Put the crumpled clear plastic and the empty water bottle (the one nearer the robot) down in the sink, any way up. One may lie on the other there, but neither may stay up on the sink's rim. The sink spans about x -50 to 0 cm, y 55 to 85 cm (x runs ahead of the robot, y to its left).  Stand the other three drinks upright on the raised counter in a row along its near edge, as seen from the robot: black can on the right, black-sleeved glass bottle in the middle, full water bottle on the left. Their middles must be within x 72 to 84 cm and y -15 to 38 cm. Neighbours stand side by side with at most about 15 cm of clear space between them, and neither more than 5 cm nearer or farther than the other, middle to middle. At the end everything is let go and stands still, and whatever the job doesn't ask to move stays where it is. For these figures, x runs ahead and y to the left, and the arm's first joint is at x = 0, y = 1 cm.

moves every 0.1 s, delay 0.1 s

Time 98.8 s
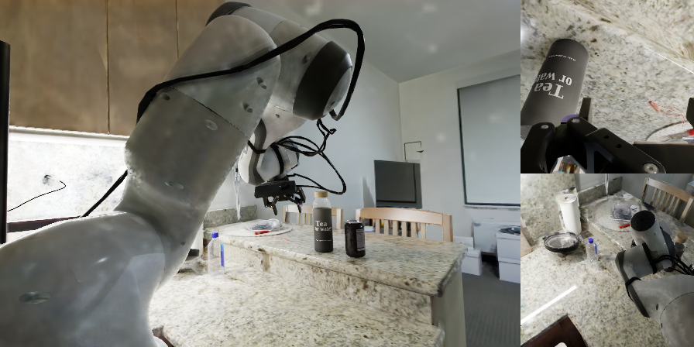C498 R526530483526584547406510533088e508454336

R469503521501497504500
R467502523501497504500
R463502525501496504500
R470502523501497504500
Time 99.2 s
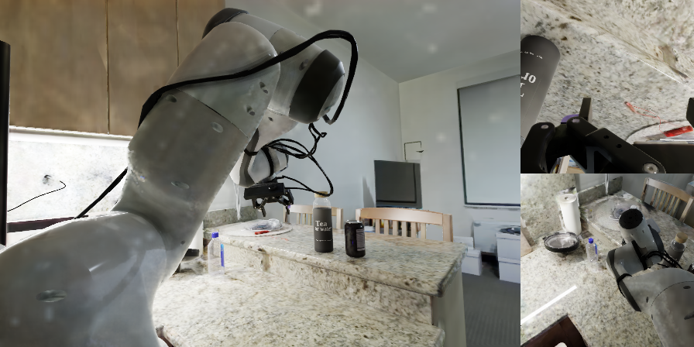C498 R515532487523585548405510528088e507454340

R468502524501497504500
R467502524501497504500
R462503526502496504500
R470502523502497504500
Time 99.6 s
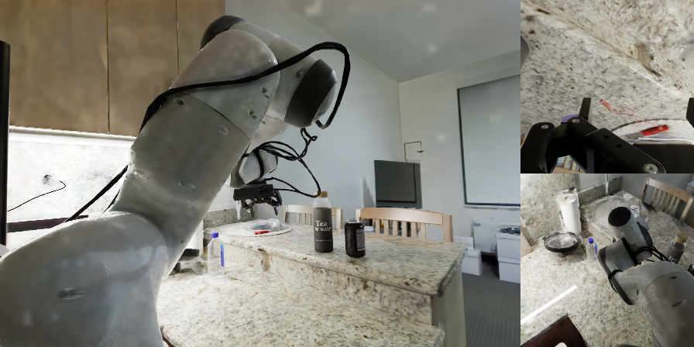C498 R503532492519585549403509523088e506455345

R468503523502497504500
R466503524502496504500
R461504526502496504500
R468503523502497504500
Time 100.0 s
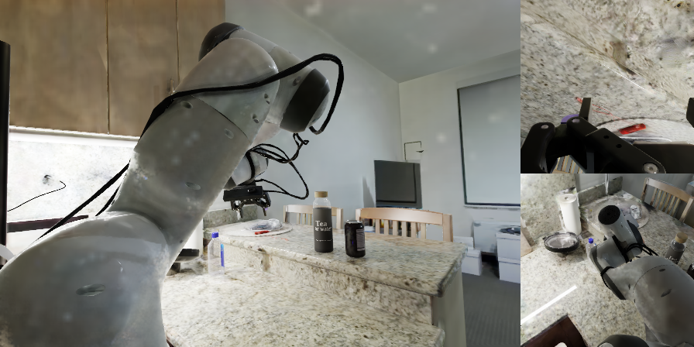C498 R492533495515585550402507518088e504456349

R466503523502497504500
R465504524502496504500
R460505525502495504500
R468505523502496504500
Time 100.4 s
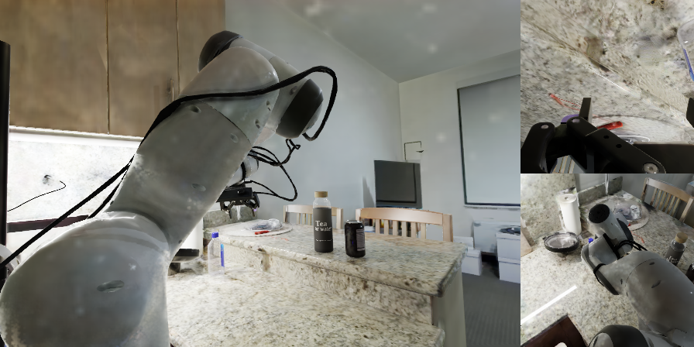C498 R481534499512585552401506513088e503457353

R466505523502497504500
R464505524503497504500
R459506526503496504500
R466506523503497504500
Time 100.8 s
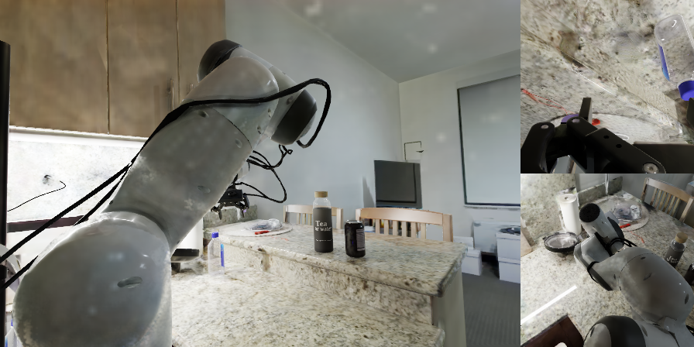C498 R470535502508584553400505508088e501459357

R466507524503497504500
R470507524503497504500
R471508524503497504500
R473508523502497504500
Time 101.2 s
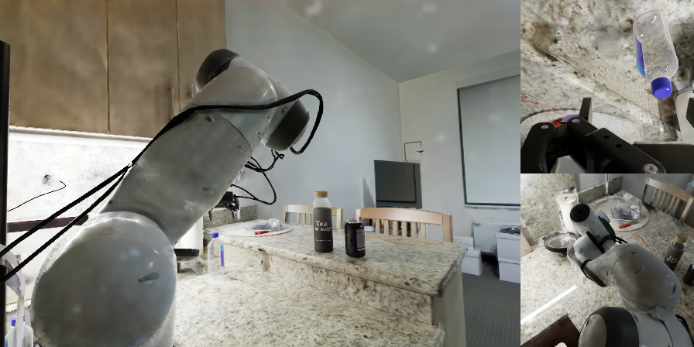C498 R460536505505584555400504504088e499461362

R476508521502498504500
R480507519502498504500
R486507517502499504500
R489507516502500504500
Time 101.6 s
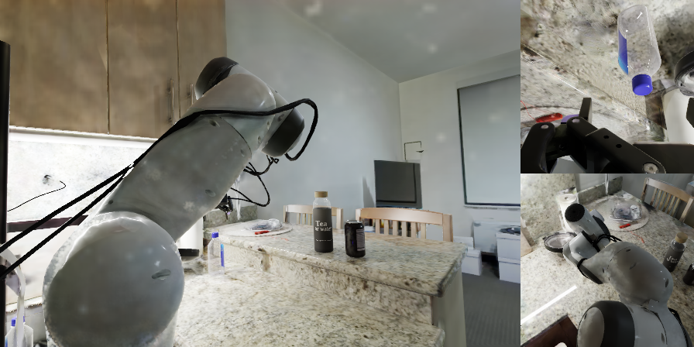C498 R453536508503583555400503501088e498462366

R491508516502500504500
R490509517502500503500
R489510517502500503500
R488510517502500503500
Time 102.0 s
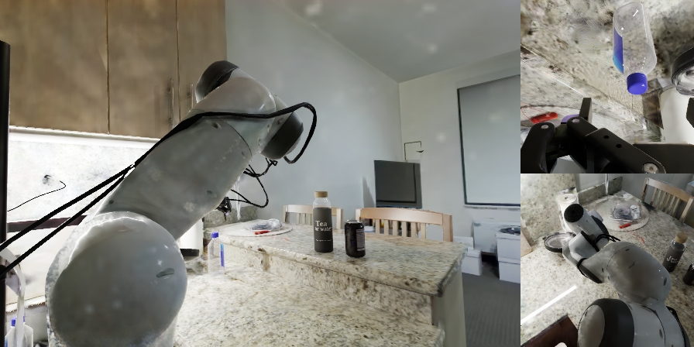C498 R452537509502583556400503500088e498464367

R489509516502500503500
R492508514501500503500
R495507513501500503500
R496506512501500503500
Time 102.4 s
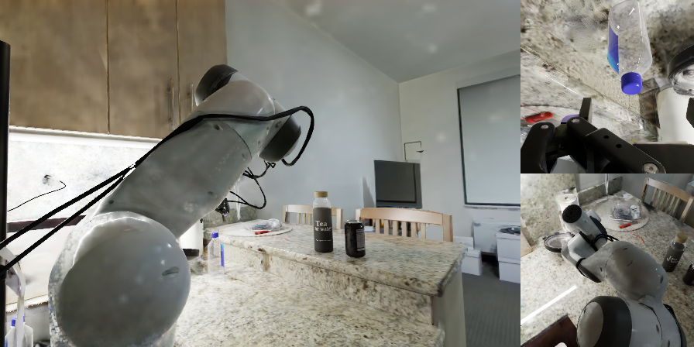C498 R450538510502583556400503500088e497465369

R497506511501500503500
R496506511501500503500
R496506510501500503500
R496505507
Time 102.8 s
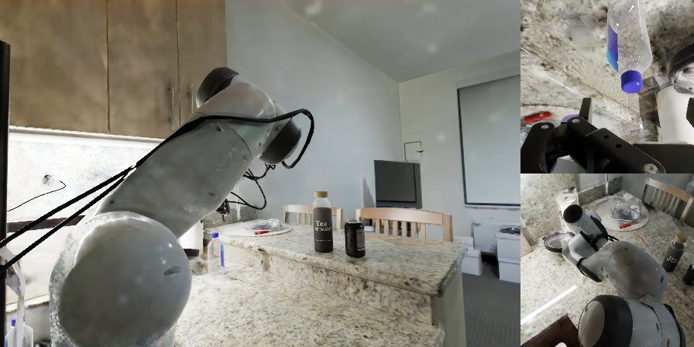C498 R450539512501582557400502500088e497466370

R498503504
hold
R501498500
R501497499
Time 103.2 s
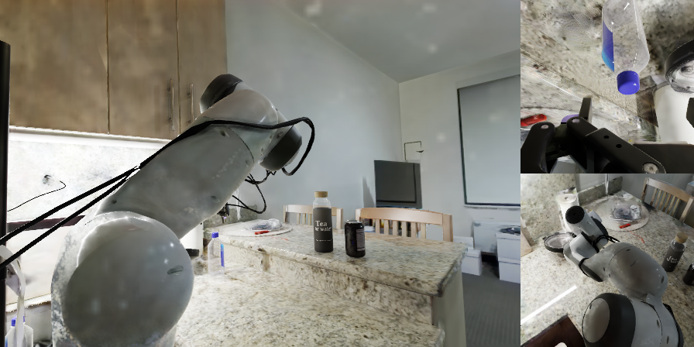C498 R449540514499582557400499499088e498468372

R501497498
R500498498
R500498498
R500510506
R501521514
R501529520
R499528520
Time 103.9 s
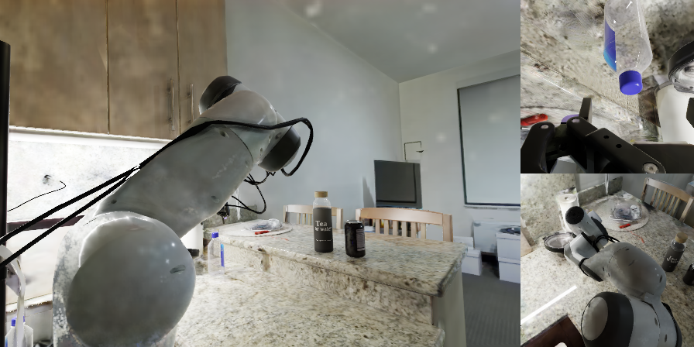C498 R449541515500582557400500500088e497469372

R498527520
R498524519
R499521517
R499519515
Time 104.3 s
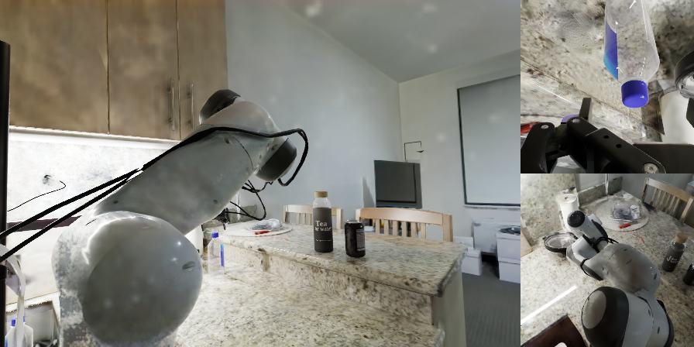C498 R449548519501582557400501500088e496473377

R499516513
R499514511
R499512509
R499512508
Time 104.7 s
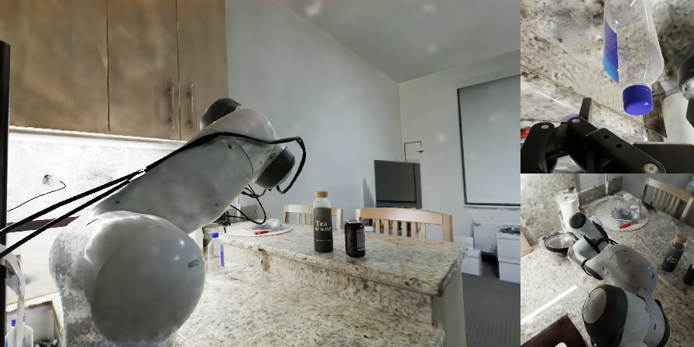C498 R449552522501582557400500500088e495477380

R500512508
R500513509
R500512507
R499510506
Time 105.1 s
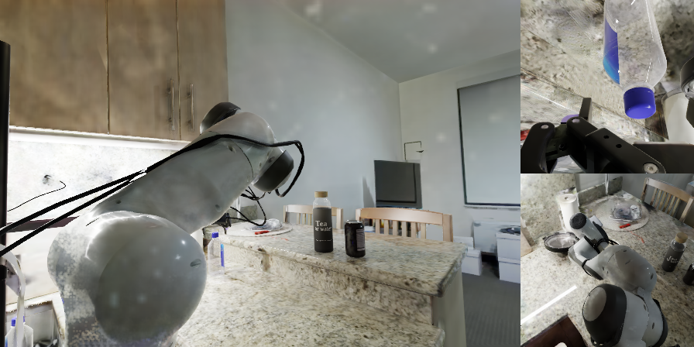C498 R449554524501582557400500501088e495479381

R499508504
R499507503
R500506503
R500506503
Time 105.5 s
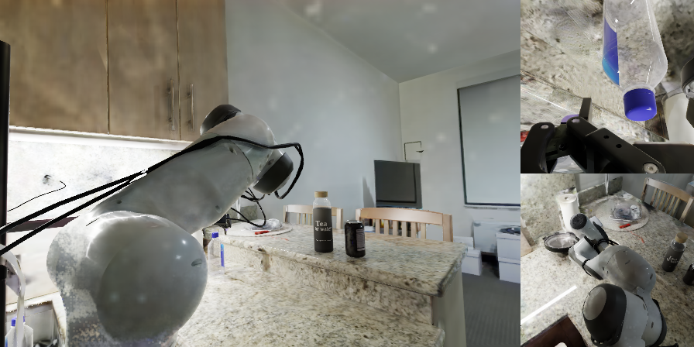C498 R449555525500582557400500501088e495480382

R500506502
R499505502
R499503501
hold
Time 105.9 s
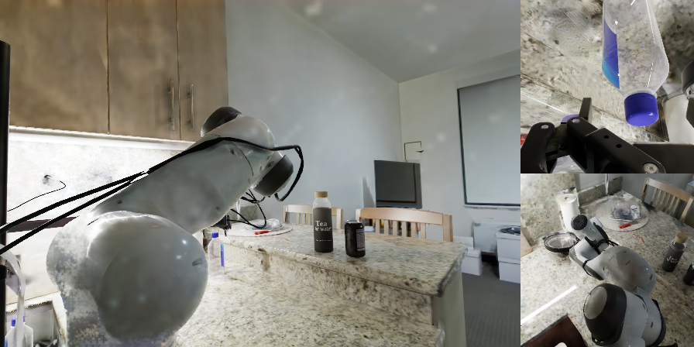C498 R449557525500582557400500500088e495481383

hold
R500498500
hold
hold
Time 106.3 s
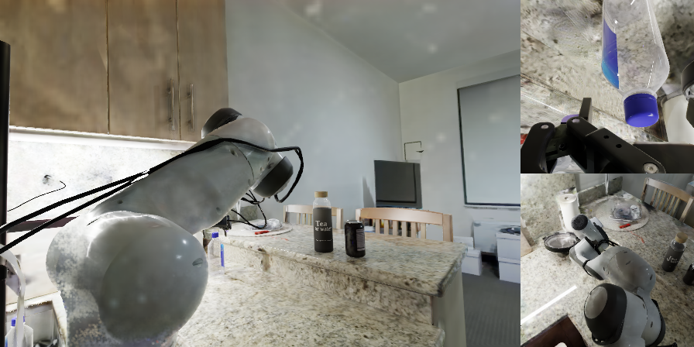C498 R449557525500582557400500500088e495481383

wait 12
R501499498500500500460
R501499498500500500460
R501500498500500500460
R501500498500500500460
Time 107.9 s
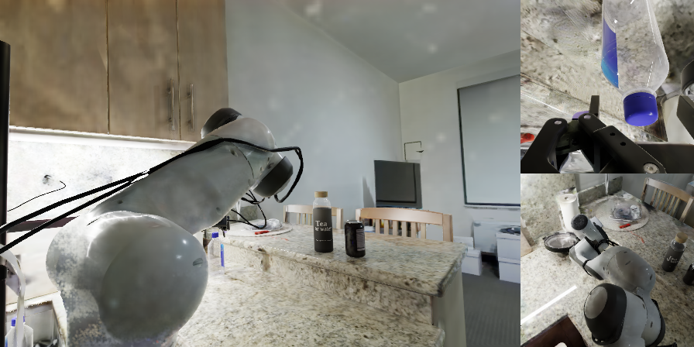C498 R449557526499582557400500499074e495481383

R501500498500500500460
R501500498500500500460
R501500498500500500460
R501500498500500500467
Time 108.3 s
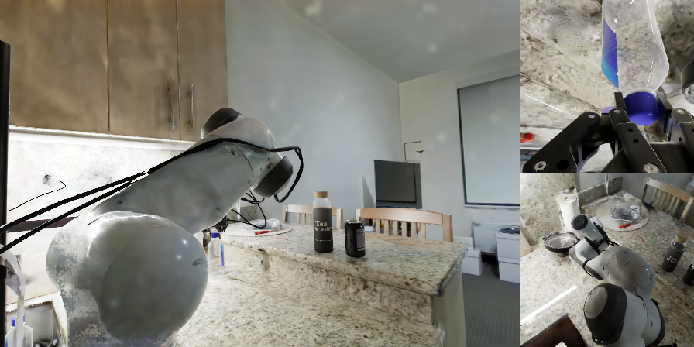C498 R449556526500582557400500499033e495481383

R501500498499500500470
R501500499499500500470
R501500499500500500470
hold
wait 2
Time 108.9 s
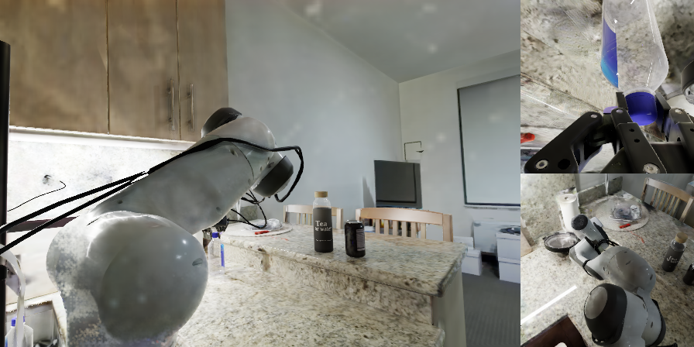C498 R449556525500582557400500499030e495481383

hold
R503484501
R506468503500501500490
R517449505500503500490
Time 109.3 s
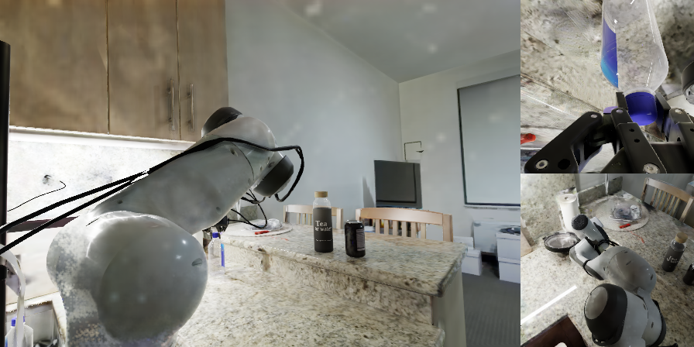C498 R449556525499582557400499499030e495480382

R528433507500505499490
R525443508500505498490
R517460507501503497490
R506479506
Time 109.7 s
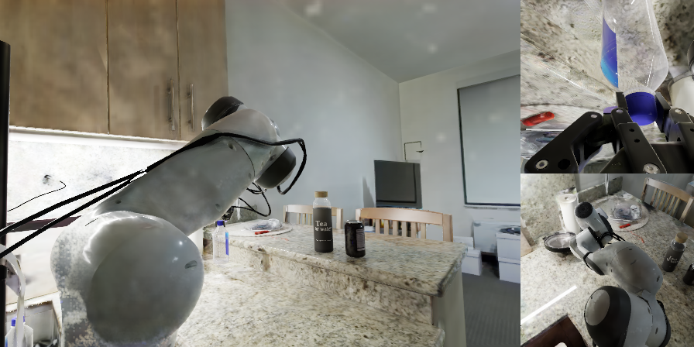C498 R455542526501582557400499503030e496476379

R500491505
R499495505
R499494505
R499494506
